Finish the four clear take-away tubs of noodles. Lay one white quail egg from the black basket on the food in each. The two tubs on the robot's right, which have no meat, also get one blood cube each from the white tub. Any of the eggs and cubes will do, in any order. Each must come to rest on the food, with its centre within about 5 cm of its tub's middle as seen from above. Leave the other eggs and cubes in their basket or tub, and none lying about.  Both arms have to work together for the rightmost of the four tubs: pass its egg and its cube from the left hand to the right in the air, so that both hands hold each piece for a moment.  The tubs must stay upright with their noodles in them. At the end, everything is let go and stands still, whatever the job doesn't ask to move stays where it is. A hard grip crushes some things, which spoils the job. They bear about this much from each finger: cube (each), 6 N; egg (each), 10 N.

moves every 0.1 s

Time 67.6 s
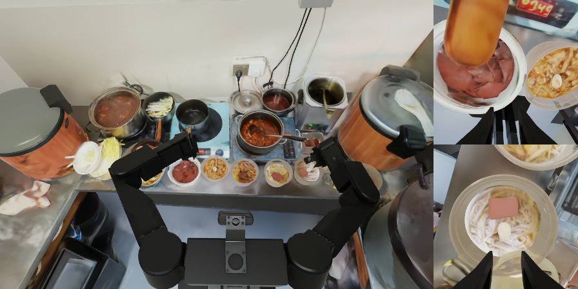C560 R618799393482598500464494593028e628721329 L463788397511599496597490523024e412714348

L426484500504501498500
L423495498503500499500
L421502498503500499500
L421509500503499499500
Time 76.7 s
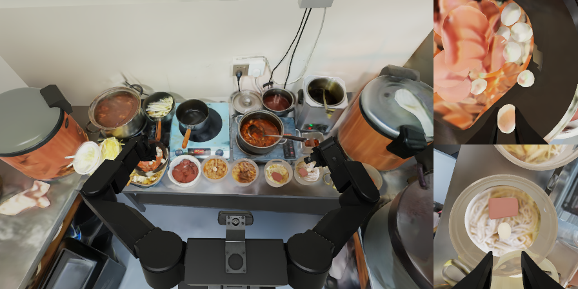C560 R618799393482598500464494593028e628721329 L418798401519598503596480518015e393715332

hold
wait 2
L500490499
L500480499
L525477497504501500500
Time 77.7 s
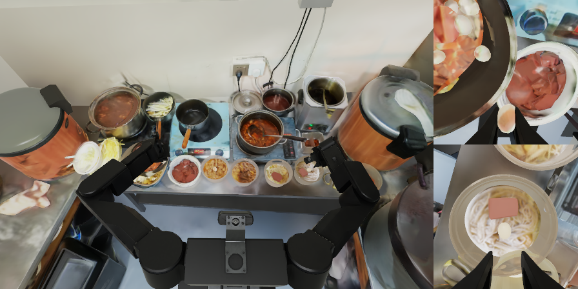C560 R618799393482598500464494593028e628721329 L438788396514598511597484517015e393713333

L589482490507510498500
L587488489507509498500
L584492489507508499500
L583501489506507499500
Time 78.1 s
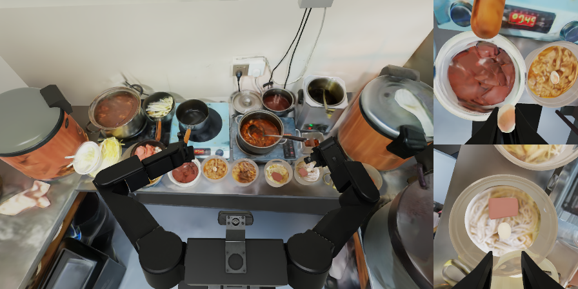C560 R618799393482598500464494593028e628721329 L467784394513597522598485509015e404717342

L584508489506507499500
L581517488505507499500
L579521489504507499500
L574526492504505500500
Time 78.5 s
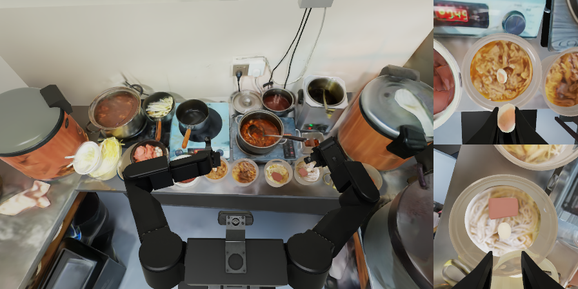C560 R618799393482598500464494593028e628721329 L496788391515594531599485500015e425727352

L570531495504503501500
L568534494503503501500
L567537493503503502500
L558541494502502502500e561533496
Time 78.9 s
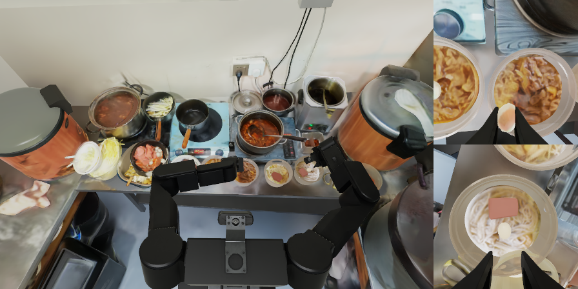C560 R618799393482598500464494593028e628721329 L523798391516590540599485494015e448738355

L550544495501502502500
L526546496
L508542500498499502500
L499527500499498502500
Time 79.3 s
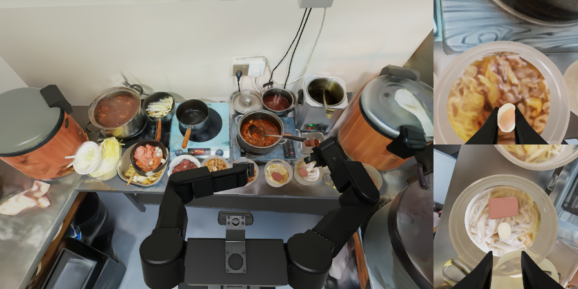C560 R618799393482598500464494593028e628721329 L532811392516590540599486493015e460746352

L497516497498498502500
L504506495
L506504495
L506504495499501500511
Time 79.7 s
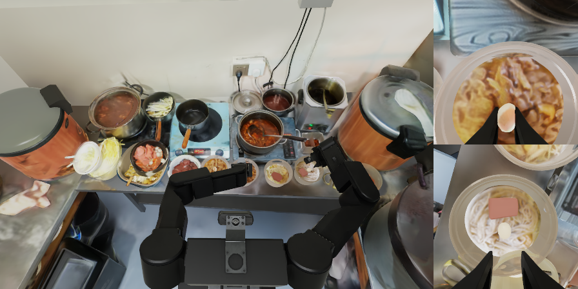C560 R618799393482598500464494593028e628721329 L531813392514590540599487494016e460747351

L506504495499501500511
L505503495499501500507
L503503495
L501503497
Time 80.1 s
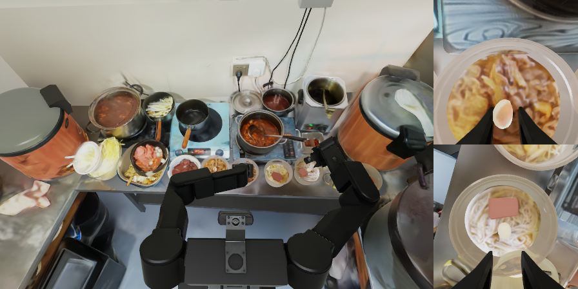C560 R618799393482598500464494593028e628721329 L532813392514590540599487494024e461747351

L501502498
hold
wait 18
L499488497
L498477494
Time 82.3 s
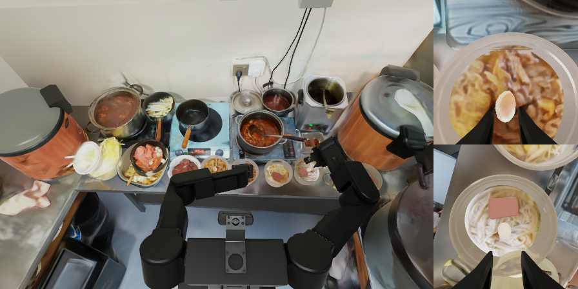C560 R618799393482598500464494593028e628721329 L532813390513591539599488495024e460746352

L486463494501508500500
L469455500502513502500
L440465511503519505500
L431477513502525506500
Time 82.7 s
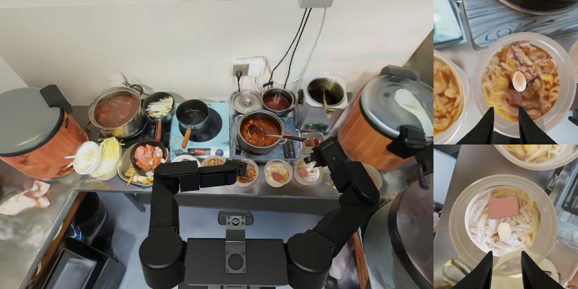C560 R618799393482598500464494593028e628721329 L521800389520592535595490471024e445733356

L422484511502525508500
L422484512502525508500
L426482512501525507511
L424482514501524507511
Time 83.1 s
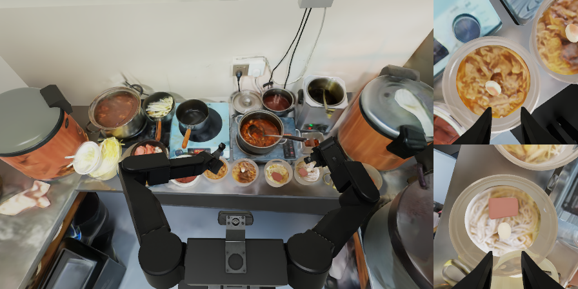C560 R618799393482598500464494593028e628721329 L494796391525594524575497434031e420715353

L422483516502523508507
L419485519503521509500
L420484519502521508500e467473478
L420484519501521508500e474476480
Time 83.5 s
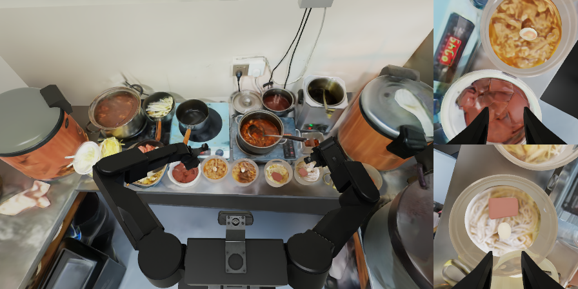C560 R618799393482598500464494593028e628721329 L468792393524596513541502409034e407703346

L419483522502520507500
L419481523503520507500
L419482522503520508500
L420482520502520508500
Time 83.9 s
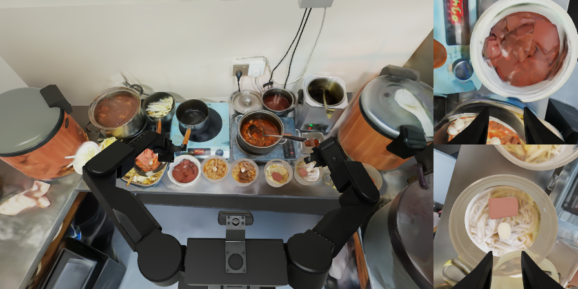C560 R618799393482598500464494593028e628721329 L439788398518598505500505400034e403696344

L436498520502514505500
L455512522502510503500
L484527515500506502500
L507534511
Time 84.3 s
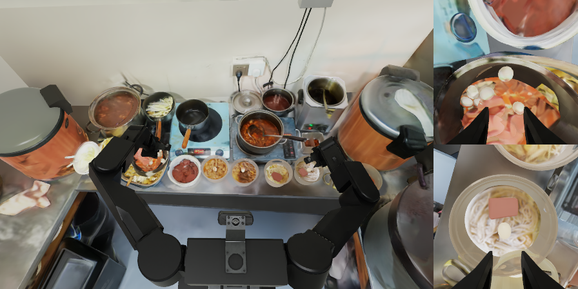C560 R618799393482598500464494593028e628721329 L425794405514599505486507401034e407699347

L507529504
L498521501
L496514502
L498515502
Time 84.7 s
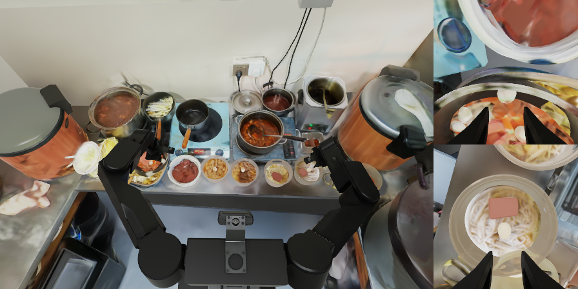C560 R618799393482598500464494593028e628721329 L426802405515599504486507401034e412704349

L501510501
L500503501
L497498502
L497498502
L497498502
L498498502
L498498501
L499498501
hold
L498502500501499499500
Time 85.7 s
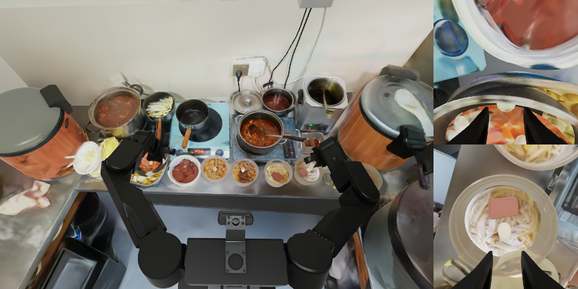C560 R618799393482598500464494593028e628721329 L427805406515599505486507401034e413706350

L497504500
L498507499
L497510498
L498512497
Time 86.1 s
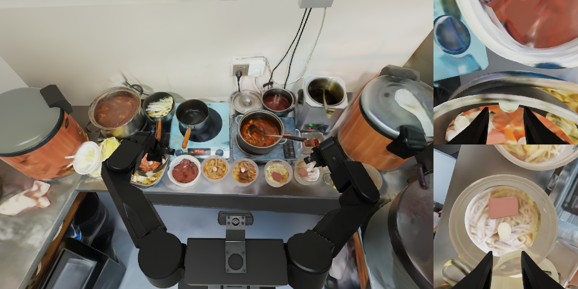C560 R618799393482598500464494593028e628721329 L426806406515599506487508401034e413707350

L500511498
L503511499
L504512500
L503509499
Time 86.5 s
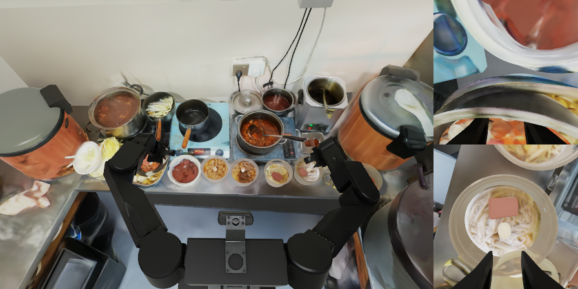C560 R618799393482598500464494593028e628721329 L426809406515599506487508401034e415709351

L501505498
L500502499
L501502499
L500502499
L501502499
L501502499
L502502499
L501501499
hold
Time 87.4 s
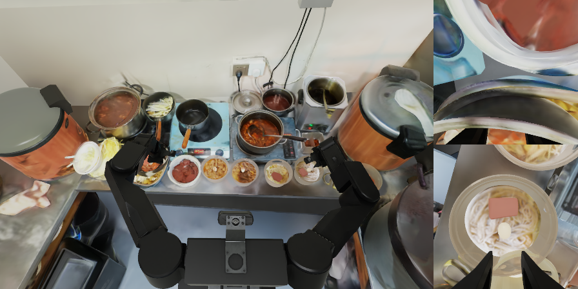C560 R618799393482598500464494593028e628721329 L426810406515599505487507401034e415710351

L500501500500499500486
L501500500500499500486
L500500500500500500492
hold
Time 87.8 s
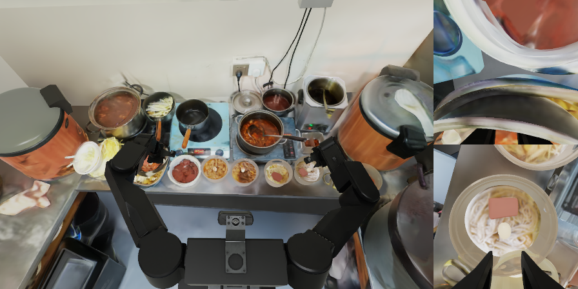C560 R618799393482598500464494593028e628721329 L426810406514599505487507401019e415710351

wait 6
L501499501500500500506
L501499500500500500506
L501499501500500500496
L501500500500500500494
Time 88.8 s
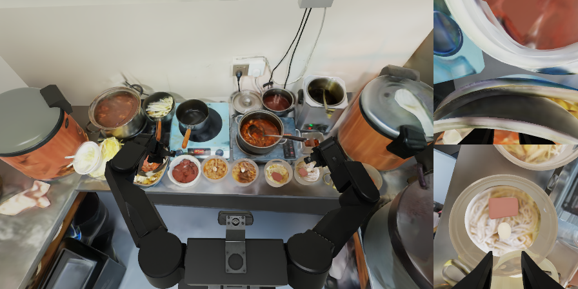C560 R618799393482598500464494593028e628721329 L426810406514599505487507401020e415710351

hold
hold
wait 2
L500500500500500500505
L500499500500500500505
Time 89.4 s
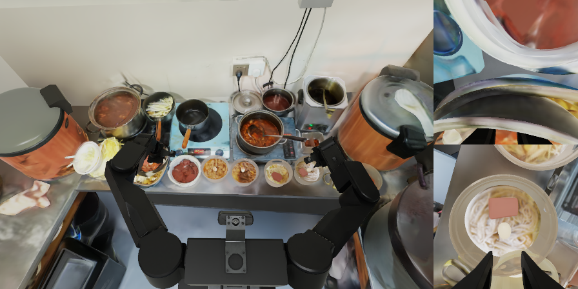C560 R618799393482598500464494593028e628721329 L426810406514599505487507401020e415710351

L500499500500500500496
L500500500500500499494
hold
hold
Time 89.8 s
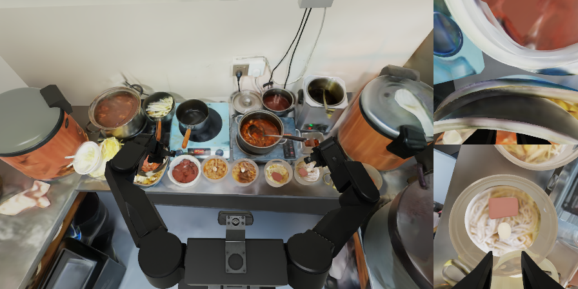C560 R618799393482598500464494593028e628721329 L426810406515599505487507401018e415710351

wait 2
L497495501
L495490503
L491482504
L485475505
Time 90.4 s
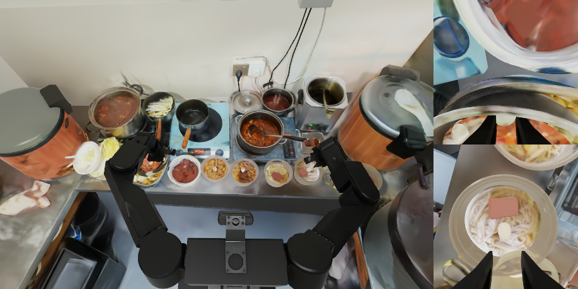C560 R618799393482598500464494593028e628721329 L426806407516599505487507401018e415708351

L481472503
L478472499
L484483497
L491493498
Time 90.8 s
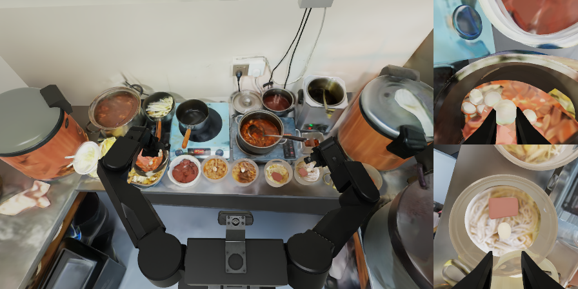C560 R618799393482598500464494593028e628721329 L422798408516599506488508401018e412702350

L496501496
L495501496
L495501497
L494501497
L494500497
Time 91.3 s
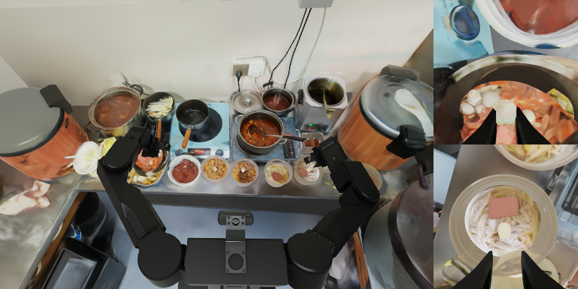C560 R618799393482598500464494593028e628721329 L422798408516599506487508401018e412702350

L495500498
L498500499
hold
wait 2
R500500500501499505500 L509493499498498498500
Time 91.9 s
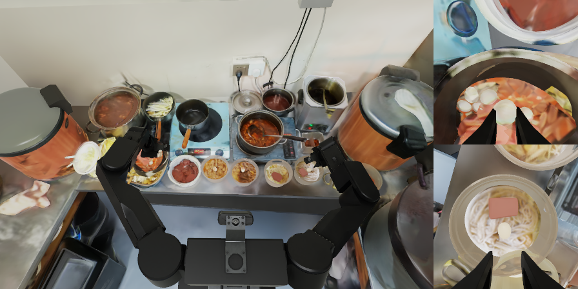C560 R617799394481598500464493593028e629721328 L421798406515599504488506401018e411702349

R500499500503499510500 L518486498496497495500
R491496497506501516508 L540476499495494488500
R482495494508502521508 L555470499493491484500
R462494490509499523500 L562467499493492482500
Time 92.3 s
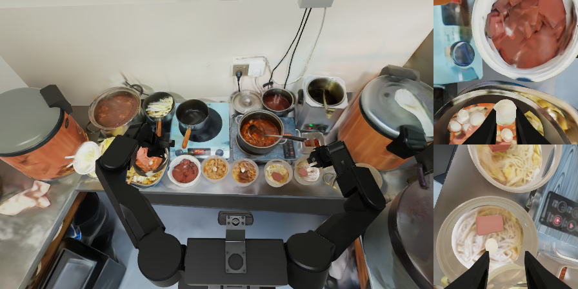C560 R611796394457590510469475592035e633723322 L435790402531595495501495400018e411700349

R445491491510498525500 L565467498492492481500
R436487492511496527500 L569470496492492481500
R440488490511496526500 L568474495491492482500
R445489490510498526500 L567482489489493483500
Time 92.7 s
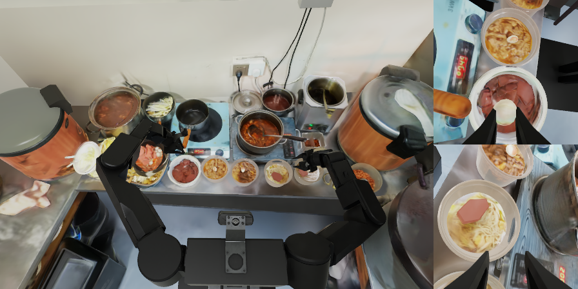C560 R588790392427564522481450585035e635733313 L461777401559580491514479403017e412698350

R444489489510498526500 L568488487488493483500
R444490491510497526500 L572491484488494482500
R437490490510496528500 L574495483488493481500e509522505
R438490490510497528500 L575501480487493480500e510532505
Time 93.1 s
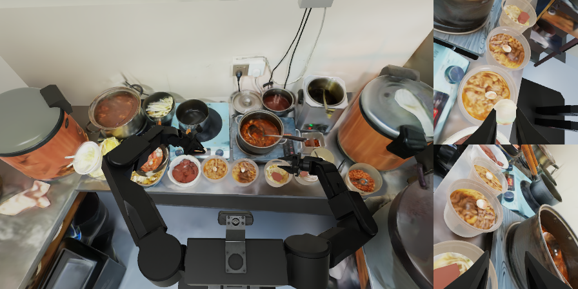C560 R568785390409529529502433574035e631745307 L487773398578561491521459411017e417702352

R441491489509497527500 L578501479486492477500
R444491491509497526500 L577500484489493480500
R444489493509498526500 L575500485492495483500
R452493499505499520500 L568507487494498488500
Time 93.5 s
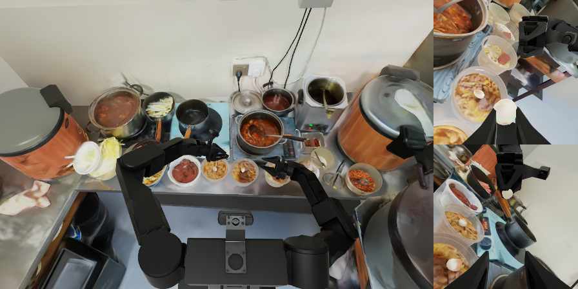C560 R547779388404492527524427564035e621759306 L514775393592540494520443420017e424713355

R461498503502499513500 L563511489496500493500
R482499505501500507500 L552511495498500497500
R494501503 L542509499
R500501502 L522505503e515514501
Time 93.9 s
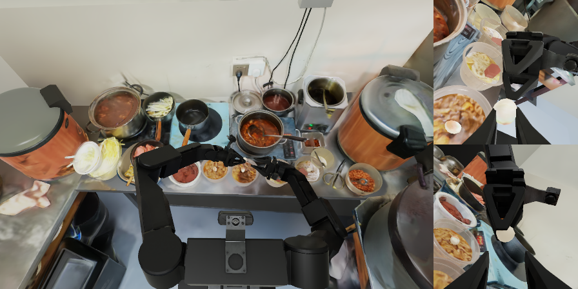C560 R539779388405483526530428563035e615764307 L532779389593536492517440422017e435719359

L510501503e504511499
L503499503
L502500504
L502500504
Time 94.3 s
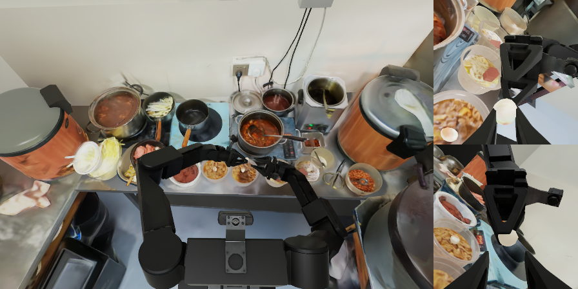C560 R540779388405483526530428563035e615764307 L533779389593535492517440422017e436721358

L501500503
hold
hold
hold
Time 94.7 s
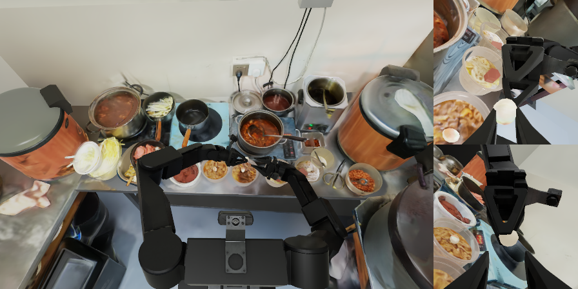C560 R540779389405483526530428563035e615764308 L533779390594535493517440422017e436721358

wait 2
R499498501500497496500
R499497502501493492500
R502493506503488486500
R506493508502485481500
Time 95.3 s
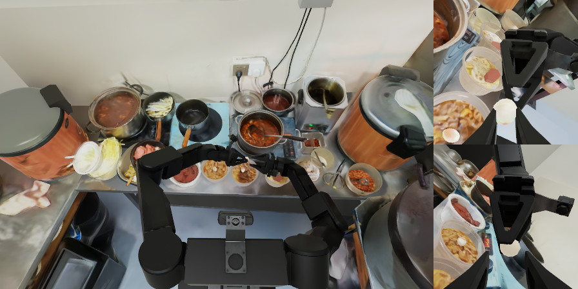C560 R537778389401493513514426565035e616759314 L533779390594535493517440422017e436721358

R510494509502486481500
R509495508503488483500
R501501504501493488500
R497504501500497493500
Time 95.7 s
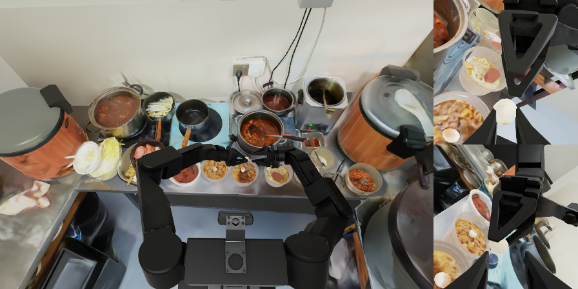C560 R538775391401511499491423563035e617749324 L533779390594535493517440422017e436721358

R498506499499498496500
R500505499
R501502501
hold
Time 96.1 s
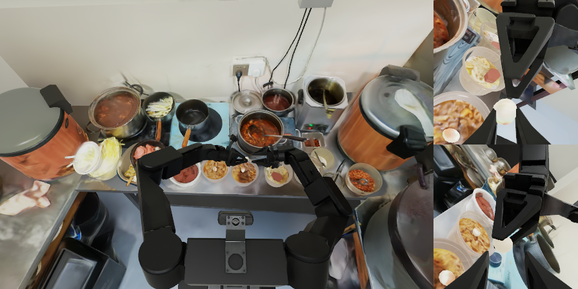C560 R538776391401512498489424564035e617749325 L533779390594535493517440422017e436721358

hold
hold
hold
hold
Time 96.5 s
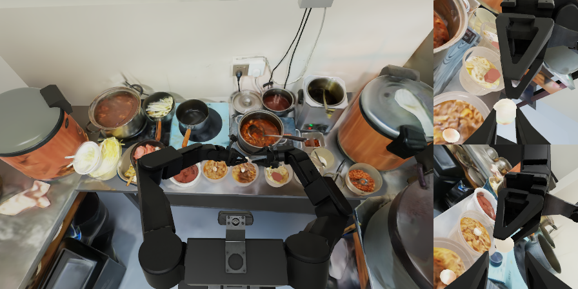C560 R538776391401514497488424564035e617748325 L533779390594535493517440422017e436721358

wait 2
R500501500500501496500
R500501501500501492500
R493499499501500491500
R491499500502501491500
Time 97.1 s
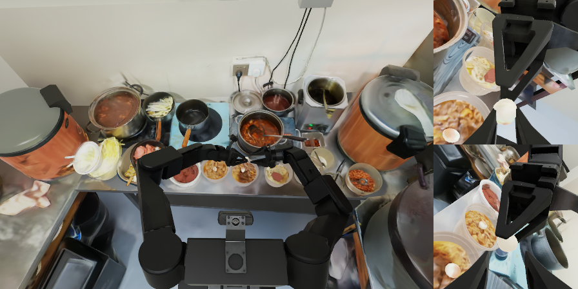C560 R536778392403525499481427565035e617747326 L533779390594535493517440422017e436721358

R486501497501500495500
R482503496
R486502497
R490501497
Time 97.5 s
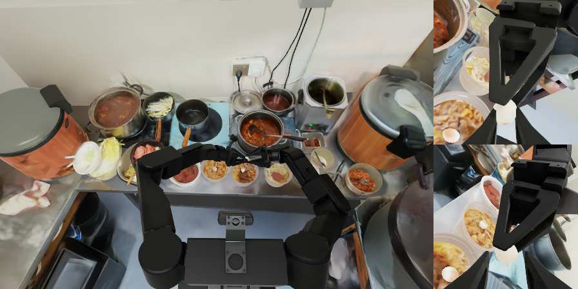C560 R533778392404528500479427565035e615748327 L533779390594535493517440422017e436721358

R496501497
R498501498
R498501498500499500482
R498501498500499500482
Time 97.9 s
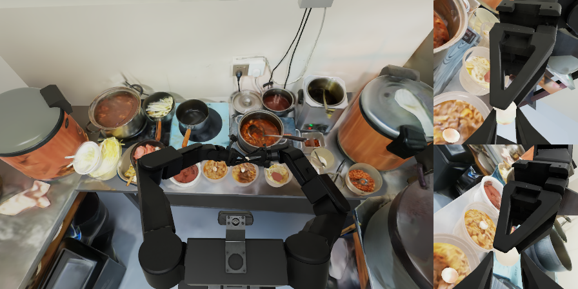C560 R532779392404528500478427565023e615748327 L533779390594535493517440422017e436721358

R498501499500500500492
hold
R498499498
R498499499
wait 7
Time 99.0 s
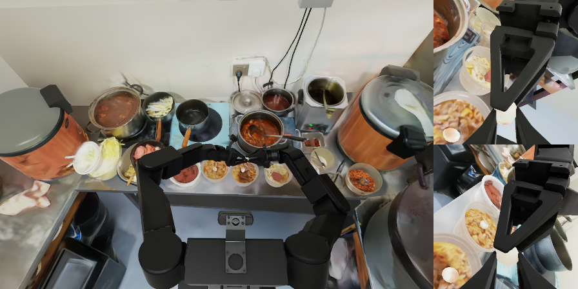C560 R532779392404529500478427565019e615748327 L533779390593535493517440422017e436721358

L500499500500500500511
L500499500500500500511
R510498500 L489495500500500500507
R524497502 L479492501
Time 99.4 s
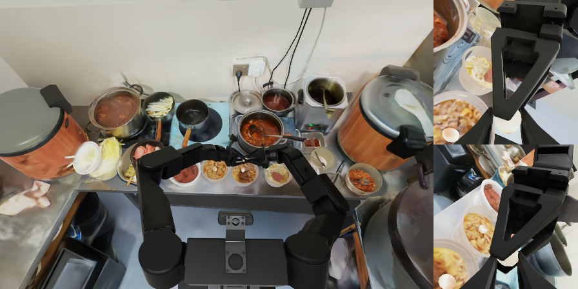C560 R531778391404527498478427564019e615747327 L533779389593535492516439422026e435721358

R536500503502501490500 L461486504
R545503505504501480500 L447482509
R547509508507499475500 L450480510
R545517509509498473500 L461484506
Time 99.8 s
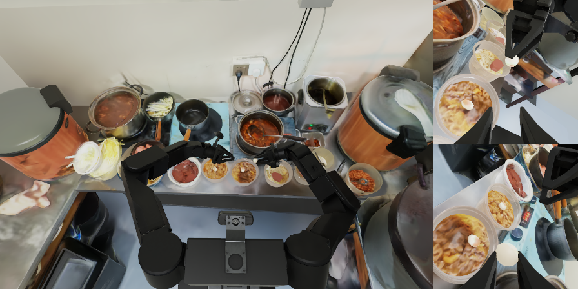C560 R545781392414551498458431559019e621740327 L516774392593536493518440422026e424717355

R545528505506499472500 L481490500
R547531503506500472500 L492495501
R547527505507499472500 L496497500
R546525505506499472500 L496497501
